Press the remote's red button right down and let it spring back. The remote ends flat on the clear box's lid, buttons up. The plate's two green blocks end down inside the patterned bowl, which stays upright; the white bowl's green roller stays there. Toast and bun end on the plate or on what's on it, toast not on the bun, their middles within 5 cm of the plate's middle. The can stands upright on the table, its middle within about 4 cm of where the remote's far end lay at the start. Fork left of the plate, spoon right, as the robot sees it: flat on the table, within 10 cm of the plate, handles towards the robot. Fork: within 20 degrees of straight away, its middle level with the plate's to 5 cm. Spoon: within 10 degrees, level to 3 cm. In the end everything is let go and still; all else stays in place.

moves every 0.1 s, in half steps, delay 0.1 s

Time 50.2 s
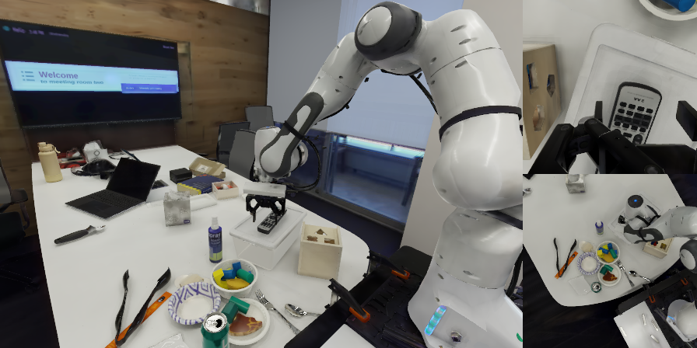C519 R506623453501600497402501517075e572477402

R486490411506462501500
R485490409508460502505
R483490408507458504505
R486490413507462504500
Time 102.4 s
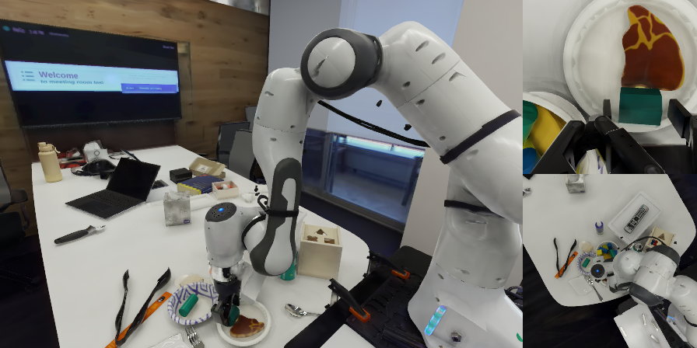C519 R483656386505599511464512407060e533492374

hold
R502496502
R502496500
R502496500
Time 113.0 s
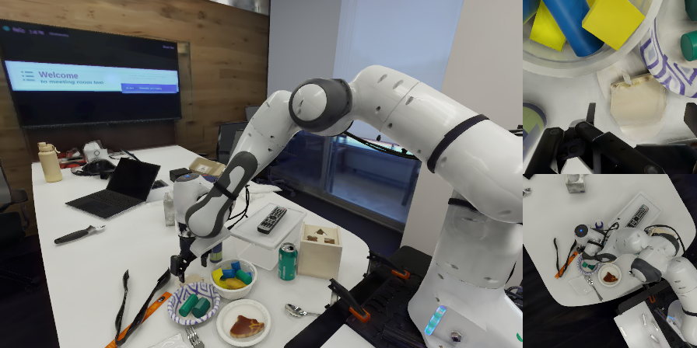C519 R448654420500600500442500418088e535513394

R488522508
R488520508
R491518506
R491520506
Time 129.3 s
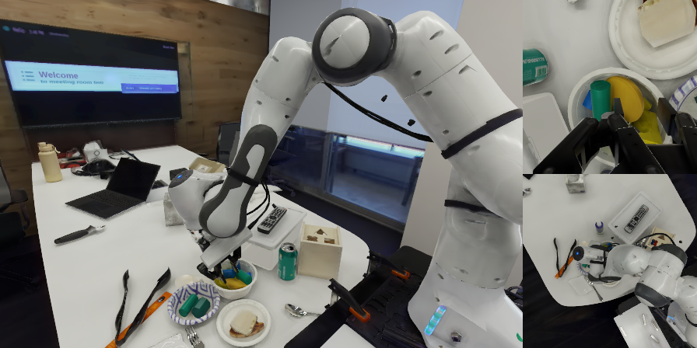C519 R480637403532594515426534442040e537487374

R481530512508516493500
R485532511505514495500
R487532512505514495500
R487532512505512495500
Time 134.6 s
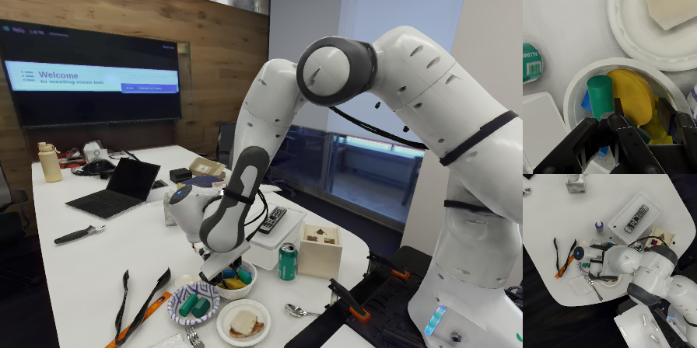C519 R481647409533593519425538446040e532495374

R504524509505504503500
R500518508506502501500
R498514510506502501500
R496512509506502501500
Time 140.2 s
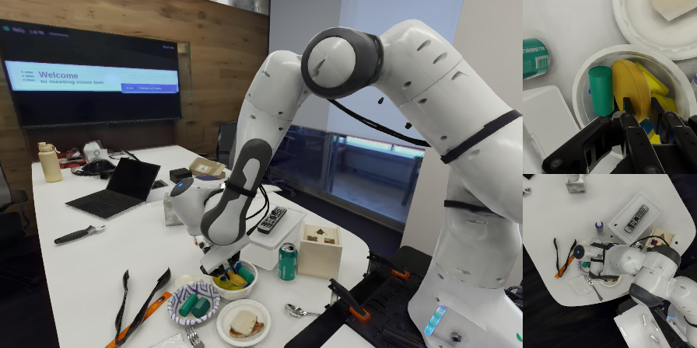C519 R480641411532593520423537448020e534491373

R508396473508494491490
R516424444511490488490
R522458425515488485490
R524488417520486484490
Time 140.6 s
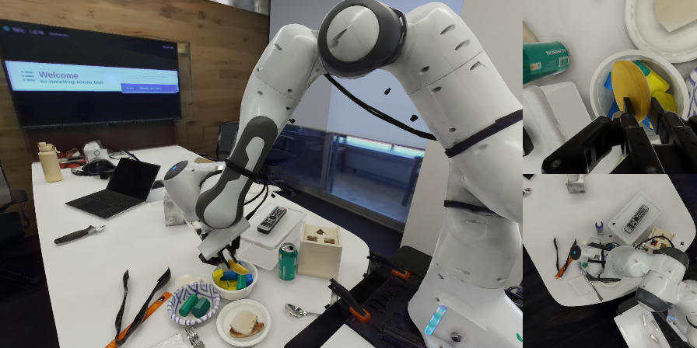C519 R481629406535591522426541446020e538483370

R521504421524486483490
R519510428526484483490
R507506459521488488490
R502514462521488490490
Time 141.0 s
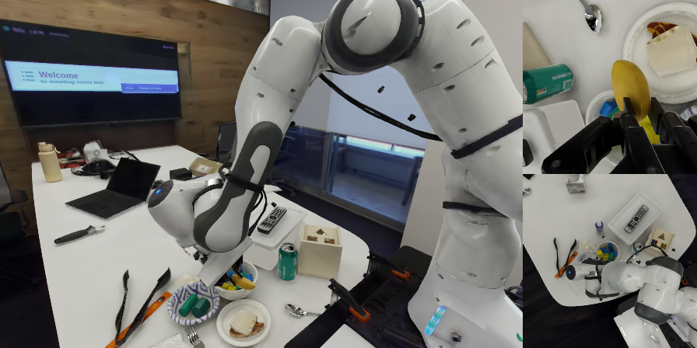C519 R487630390542586530435551444020e536482361

R502522464522488490490
R501528459523488489490
R495544468522490490490
R485552483520492494490
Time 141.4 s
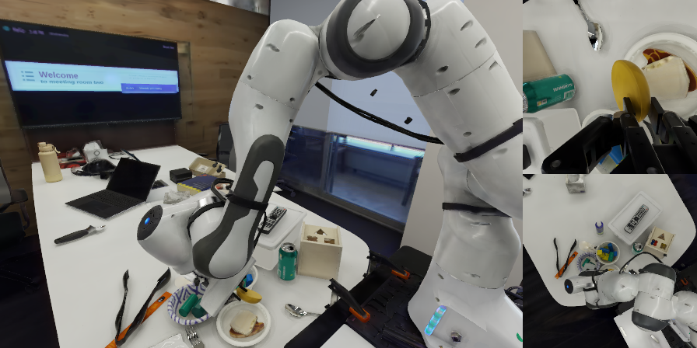C519 R491633381546581536442559443020e534485355

R475554503517494497490
R470540518514496501490
R466534525514496503490
R464528527513496505490
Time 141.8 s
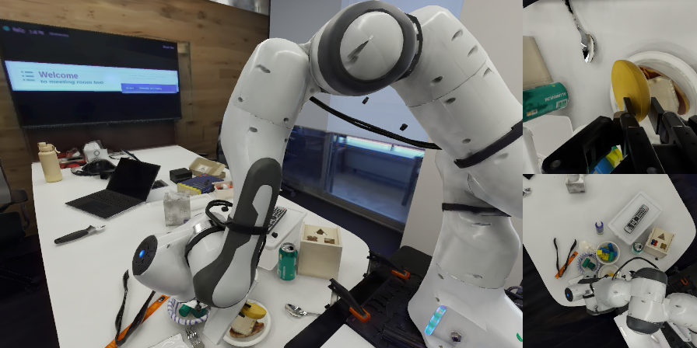C519 R493641377548578540446562444020e530490352

R464526525511496504490
R464526523511498504490
R464526523511498506490
R464522523511498506490
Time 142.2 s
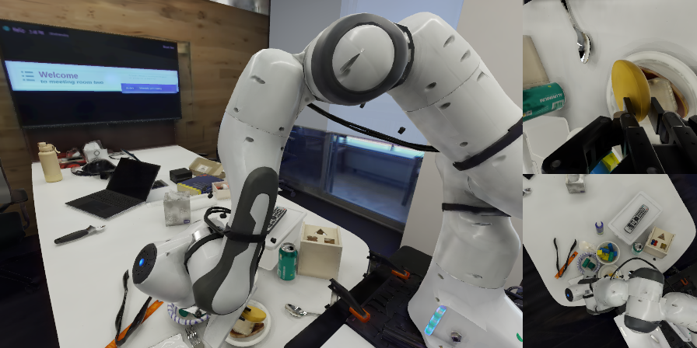C519 R493644377549577540446563444020e528493352

R464522523511496506490
R462522523511496506490
R462522523511496506490
R462518523510496508490
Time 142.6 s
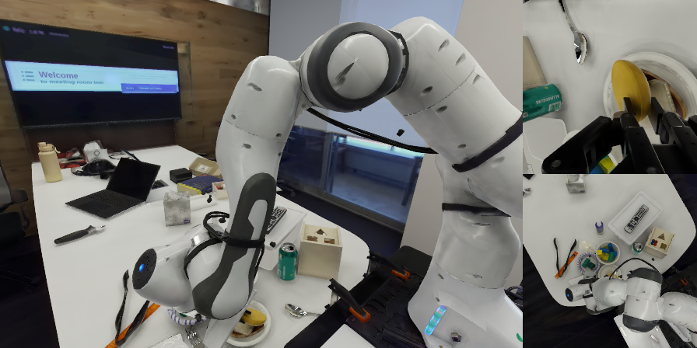C519 R493646377550577541447564445020e527495352

R462514523510496508490
R462510523510496508490
R462508523510496508490
R462506523510496508490
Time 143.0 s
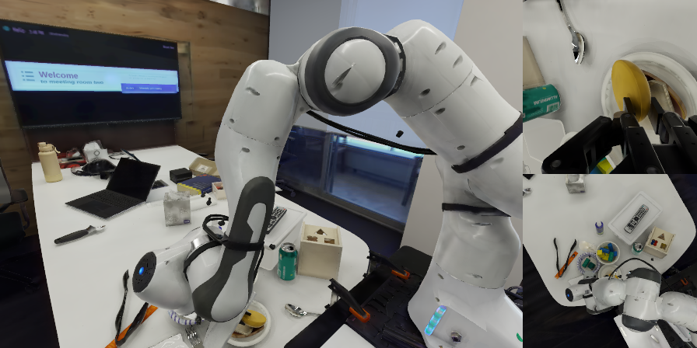C519 R493647377550577541447564445020e527497352

R462506523510496508490
R470506518509496506490
R479506512505498505490
R489506506
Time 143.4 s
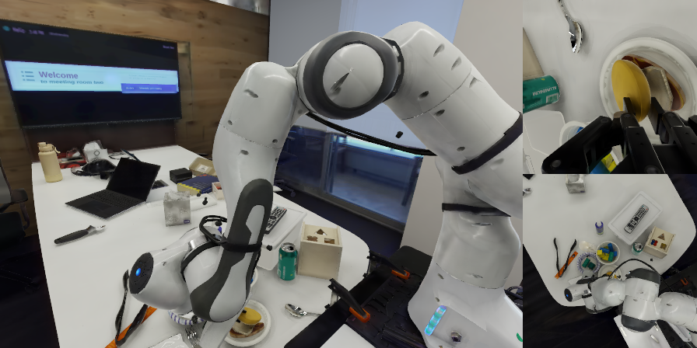C519 R490648379547576544445564446020e526498352

R495502503
hold
hold
hold
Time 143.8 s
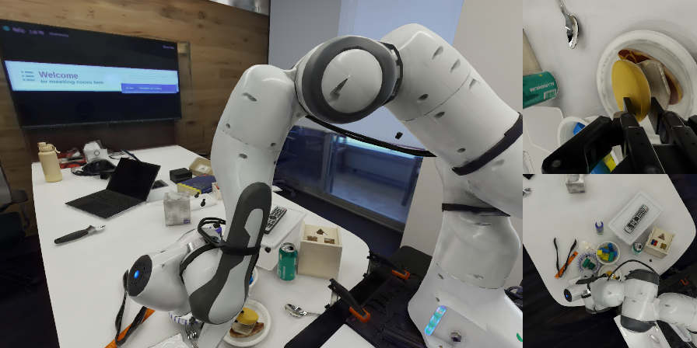C519 R488648380546577545445564447020e526499351

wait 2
R504498499
hold
R504498499
R504498499
hold
R504498499
R504498499
R504498499
R504498499
R504498499
R504498499498500500518
R502498498498500500518
R502498498500500500518
R500498498500500500511
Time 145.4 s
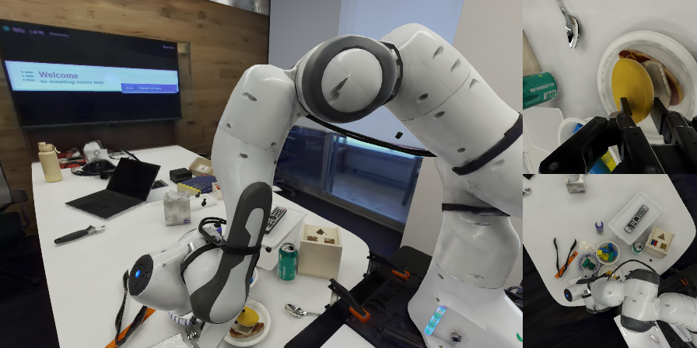C519 R489648380546577545445564447030e526498351

R498496498
R496496499
R497496497
hold
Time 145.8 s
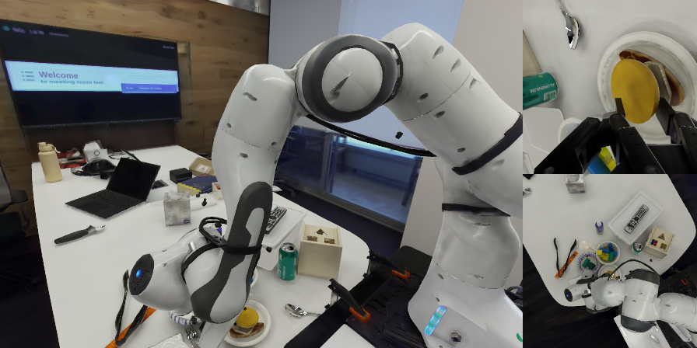C519 R489648380546577545445564447038e526498351

hold
hold
R490476488
R480452479
R497432485493496496492
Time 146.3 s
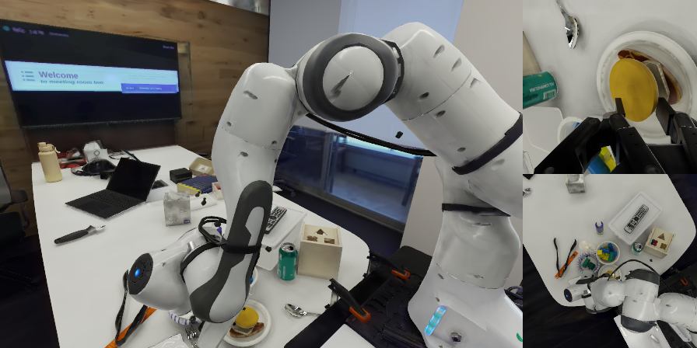C519 R488648380546577545445564446038e526498351

R521420496483494492492
R559446511472488488494
R588474521462486486500
R580494519466490489500
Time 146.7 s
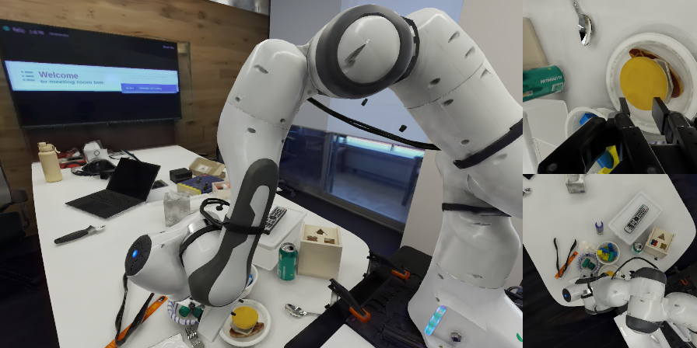C519 R489639379545579542449561439029e530490353

R582512518461490490500
R583518514457486489500
R566514506465488492500
R570514507463488492500
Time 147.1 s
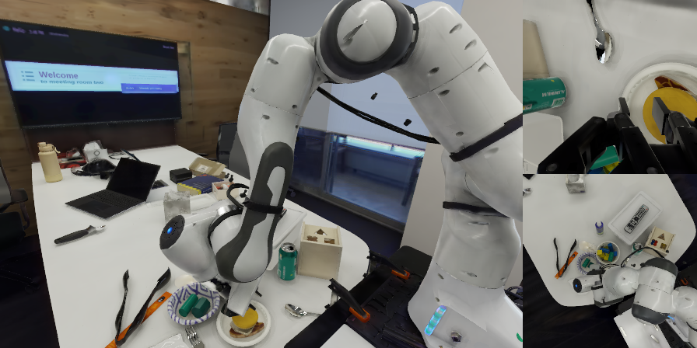C519 R502640384547582531458553426030e534485361

R574514510459486491500
R558510506465490492500
R563512511463490492500
R569514513461488492500
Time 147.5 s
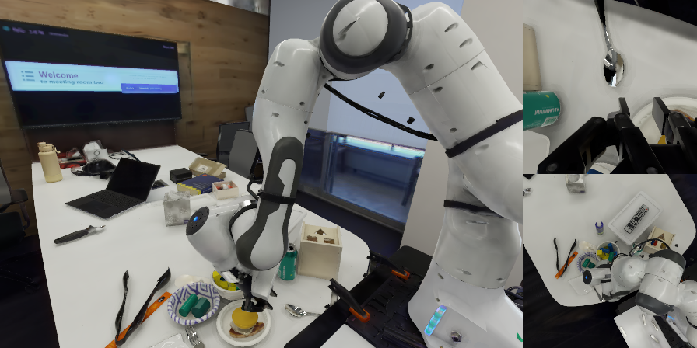C519 R512643386550584521466541415030e538483369

R556512508466490495500
R561514511462488494500
R567516512459486493500
R553512509466490495500
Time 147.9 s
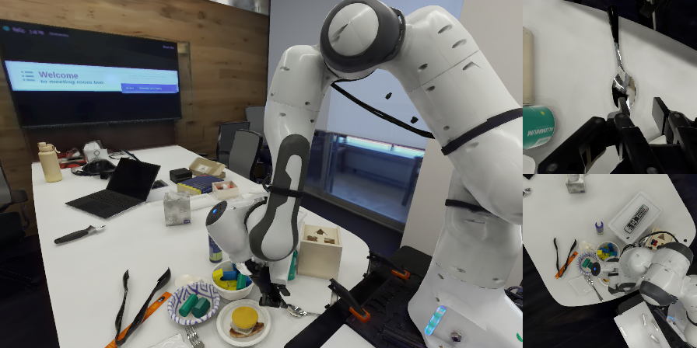C519 R523645389553584511475528407030e541483377

R555516512466490495500
R551518509466490495500
R548520506466490495500
R533520501474494497500
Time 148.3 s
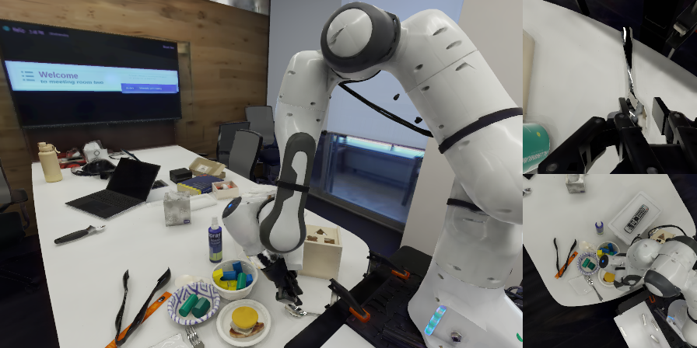C519 R533646392556583502482514403030e545483384

R521528498480498498500
R513534495486500497500
R508538491488500497500
R504540493490500500500
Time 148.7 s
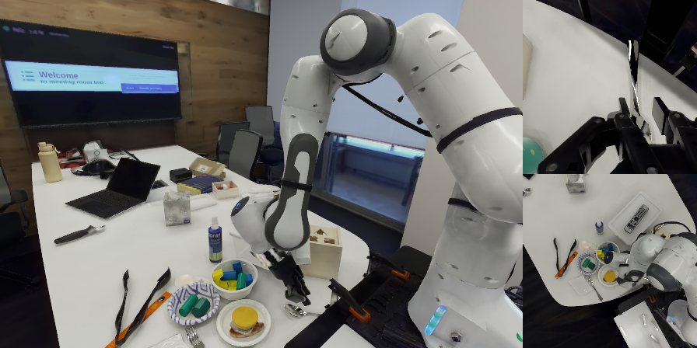C519 R538647393558582497486506401030e546484388

R500538498490502500500
R499536504492502500500
R500536508492502500500
R498536510494502501500
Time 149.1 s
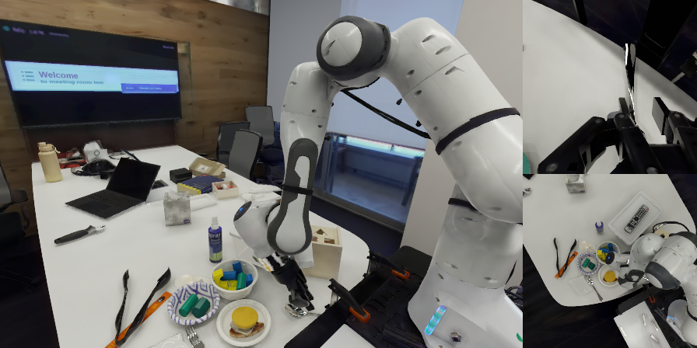C519 R541650392558581494487503401030e545486389

R496534509
R492530510
R489526512
R489522512
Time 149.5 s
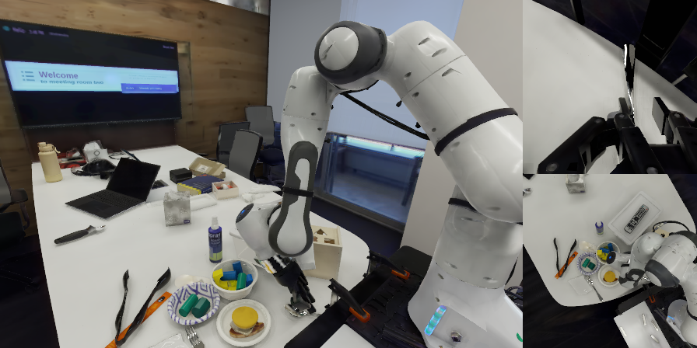C519 R542652391558581493486501401030e545488390

R489520514
R489520512
R492520510
R494516507
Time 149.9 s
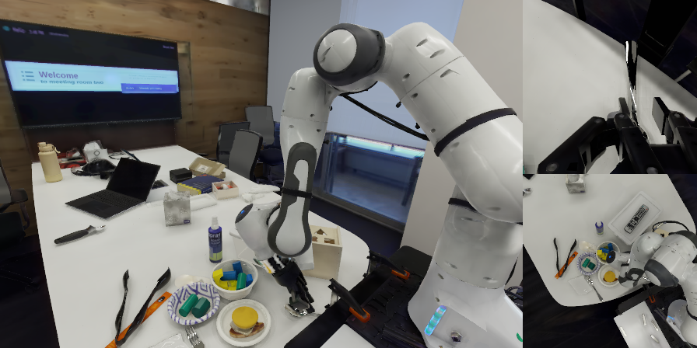C519 R541653392558581493487501401030e545489391

R498510502
R498502498
R498498498
R498494498
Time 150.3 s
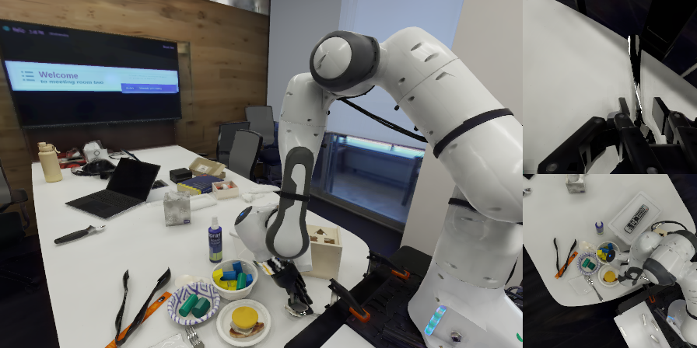C519 R540655393558581492486500401030e544491392

R498494498
R500494498
R500494498
R500494498
R500494500
R502494500
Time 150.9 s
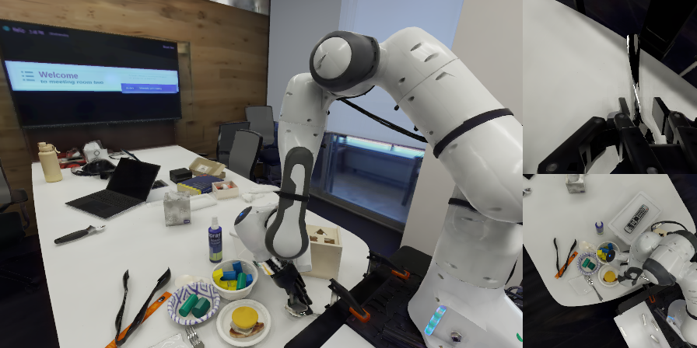C519 R540655393558581492486500401030e544491392

R502494500
R502494500
R502494500
R504496499
R504496499
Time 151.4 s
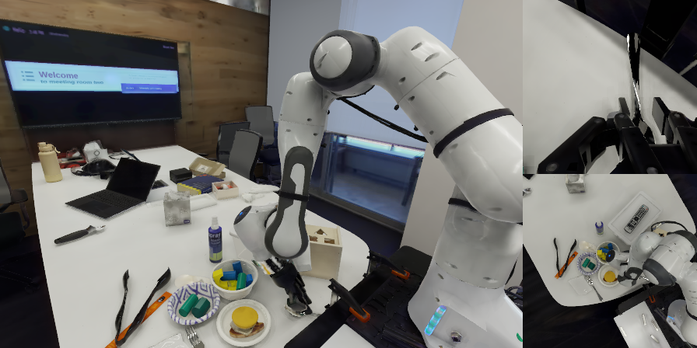C519 R540655393558581492486500401030e544491392

R506498499
R504498499
hold
hold
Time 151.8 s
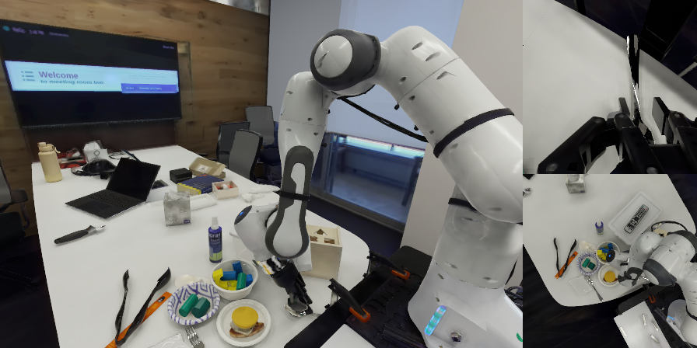C519 R540655393558581492486500401030e544490391

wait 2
R506508499500498500500
R511516498500496500500
R513520497
R511526496500494500500
R509530498500494502500
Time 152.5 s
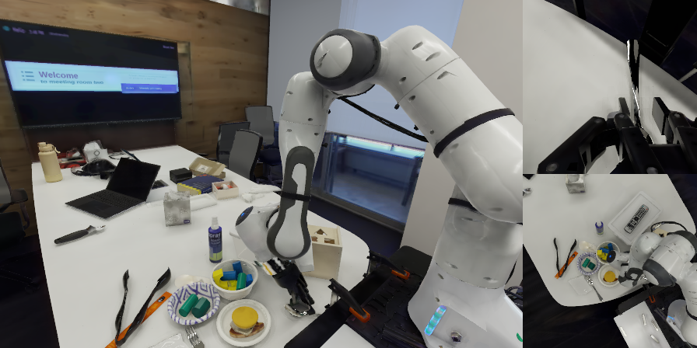C519 R542655392559580492486500401030e544490391

R507532497500494502500
R506534499500494502500
R506534501500494502500
R505532503500494502500
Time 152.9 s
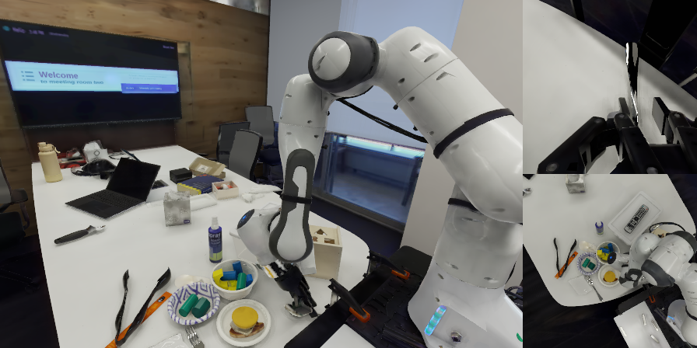C519 R543656392559580492487500401030e543491391

R501528504500494502500
R499526506
R497524505501496504500
R494522507501496504500
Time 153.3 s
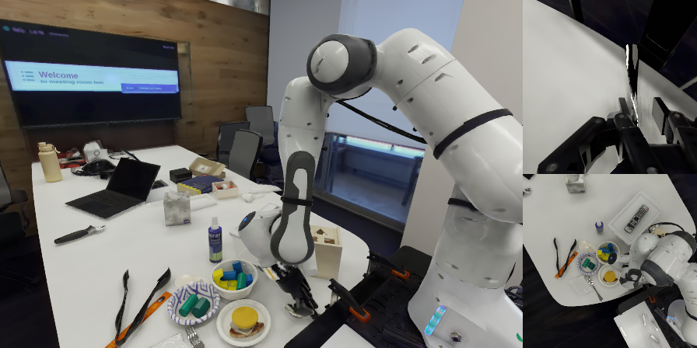C519 R544657391560580492487500401030e542492391

R496522507501496504500
R497520503
R498516502
R496510501
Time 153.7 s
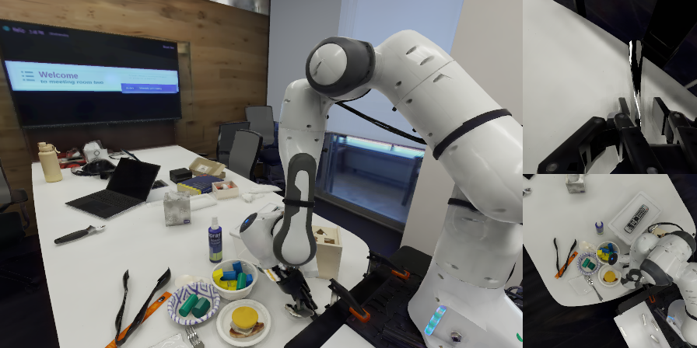C519 R544659392559581493489499401030e542493391

R495506503
R495502503
R495500503
hold
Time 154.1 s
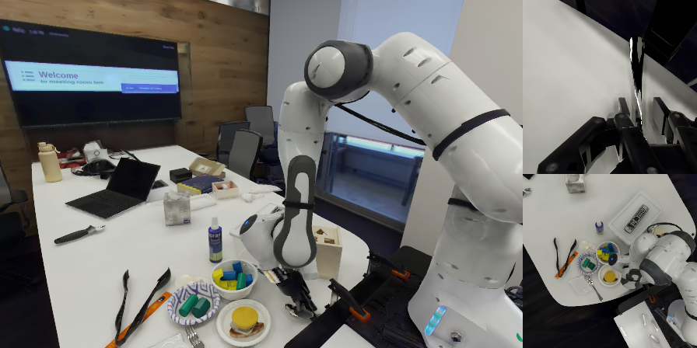C519 R544660392558581494489500401030e542494392

R498500502500500500470
R498500502500500500470
R498500502500500500472
R500500500500500500481
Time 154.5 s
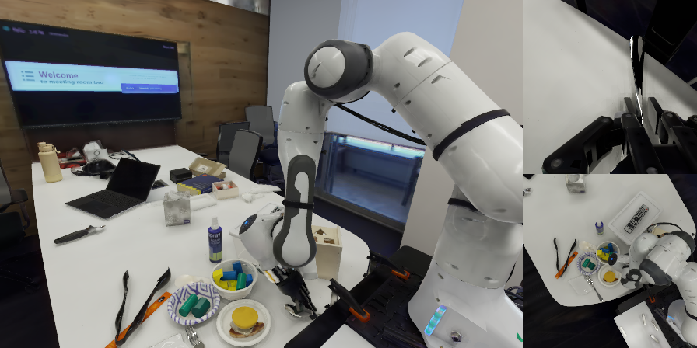C519 R544660392558581494489500401015e542494392

R502500498498500500489
R502500498498500500489
R502500498498500500489
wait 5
R501500496
R501500496
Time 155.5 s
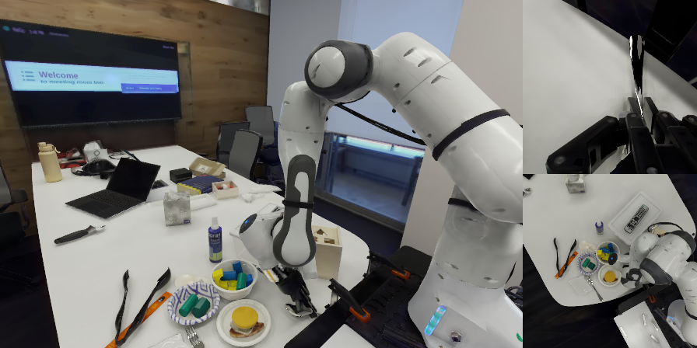C519 R544660392558581493489500401011e542494392

R501500496
R501500496
R488480499500506498490
R475458503500512498490
R458458507500528498490
R446458513500542498490
R439462516500552498490
R438468513498556498490
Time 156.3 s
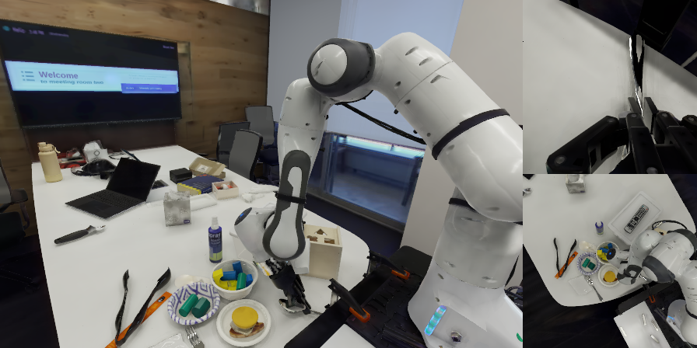C519 R538658394557581486477500403010e544494395

R436474511498558498490
R435478507498560498490
R434484504499560496490
R432488502499560496490
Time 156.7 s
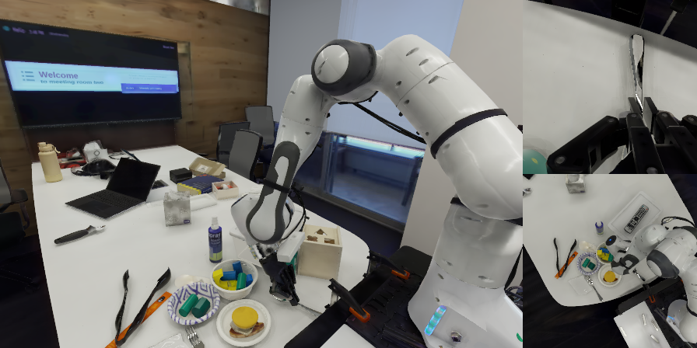C519 R529655398550582472452499412010e548494399

R433490500499558496490
R437490499499554496490
R450490495497544495490
R462500494497530495490
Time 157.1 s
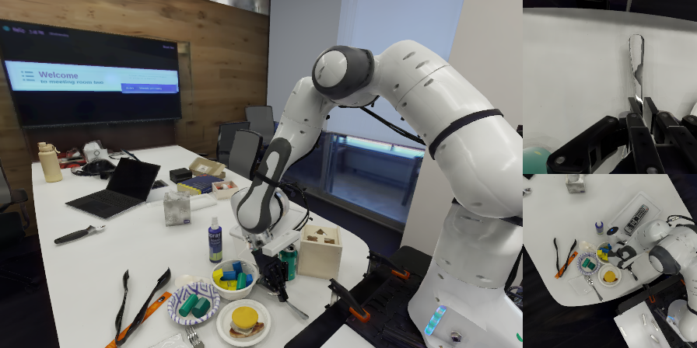C519 R521654400541582460431500428010e549497402

R473508490497520495490
R480512488497514497490
R483512486497510497490
R482508488497510497490
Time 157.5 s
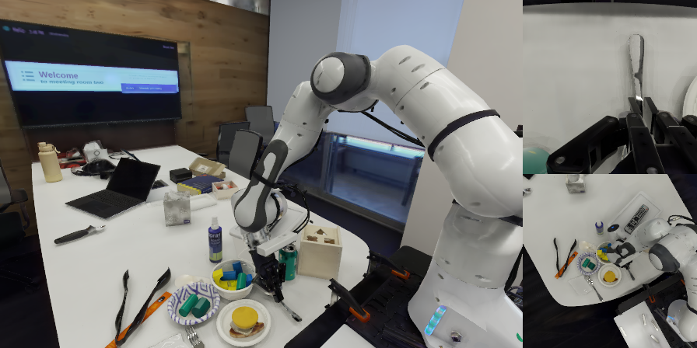C519 R518657400538582457425500434010e549500404

R482508490498508498490
R484508490498508498490
R486506491498508498490
R488502491498506498490
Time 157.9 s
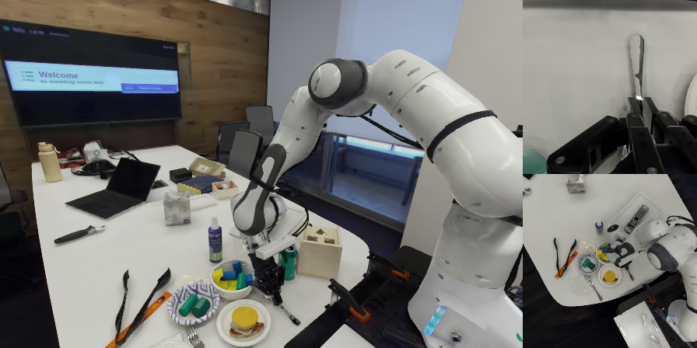C519 R517659400538581456424500435010e549502405

R491500492498506498490
R493498492498506498490
R493498492498506498490
R493498492498506498490
R493498492498506498490
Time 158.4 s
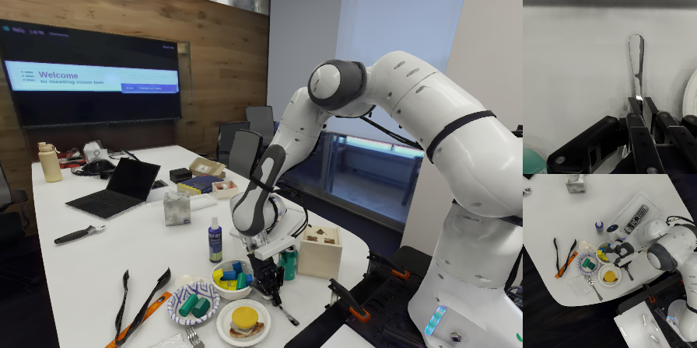C519 R517660400537581456424499435010e548503405

R495498493
R497498493
R501498496
hold
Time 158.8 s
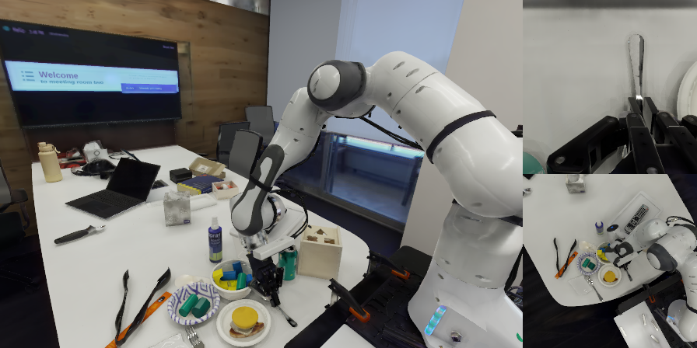C519 R515660399536581454422499437010e548503405

R504498501
R503498503
R503498505
R503498503
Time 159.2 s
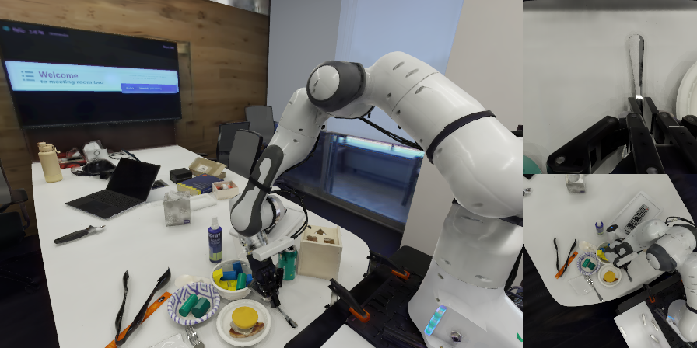C519 R516660398537581454422499437010e548503405

R502496502
R502496502
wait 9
R500496498500500500514
R500498498500500500514
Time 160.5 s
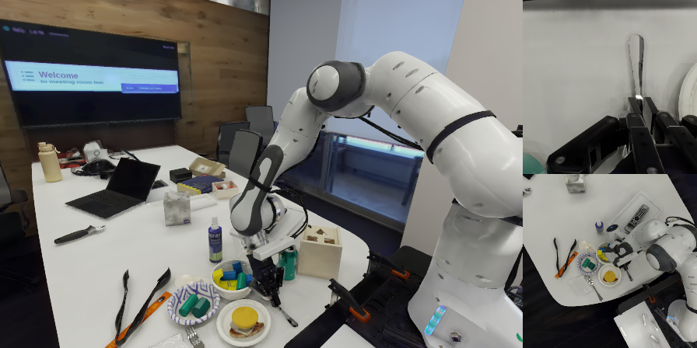C519 R516660399537581454422500437010e548503405

R500498498500500500514
R500498498500500500506
hold
hold
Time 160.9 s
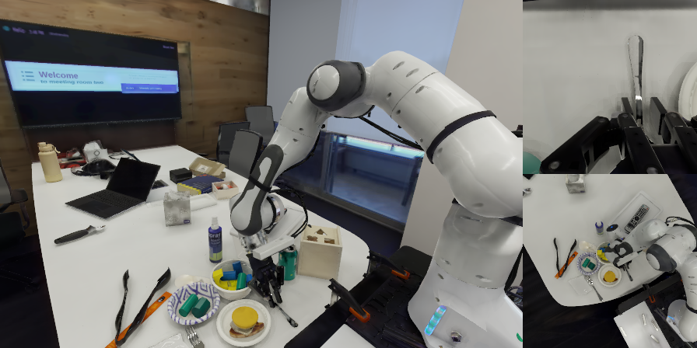C519 R516659399537581454422500437024e548503405

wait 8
R490480510
R481458521
R481424521502500502500
R484398517503500503500
R489392512514500513524
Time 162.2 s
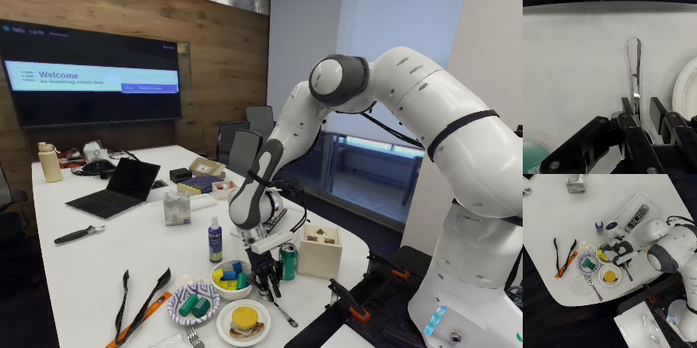C519 R515655401537581455422500437024e548500404

R498394510524500521524
R506400509533500528540
R512404511536502530534
R516404514538502533540
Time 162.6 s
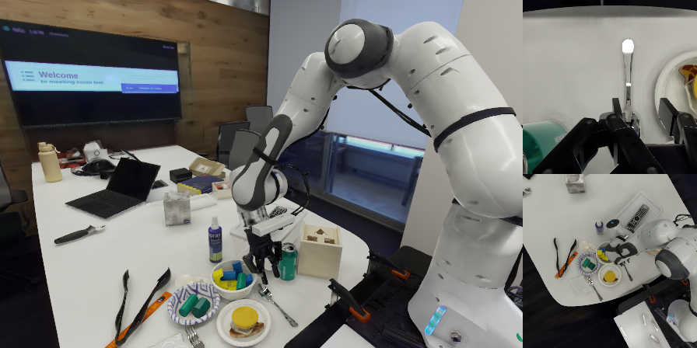C519 R512641404531587462423500436043e553486398

R517404518540500533536
R514404519542500534527
R514404521542498534519
R512410521540498531511
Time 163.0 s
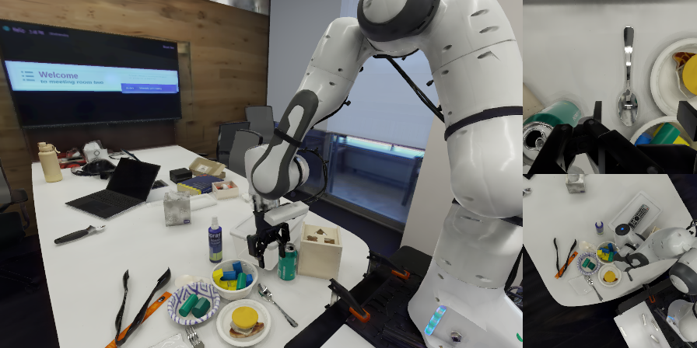C519 R512626407514597481422499438081e564469386

R512414519537498528500
R509440514526498520500
R506464509518498512500
R500484508511498506500
